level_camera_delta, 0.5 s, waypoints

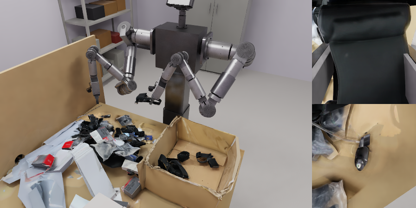R -389 797 1225, -3 100 -3, -32 2 95, 80. L -24 723 1092, -42 90 9, 18 -1 98, 35. Camera 957, 0 56 83, 100 0 0

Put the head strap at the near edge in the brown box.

R499498499 L516468494500500500465
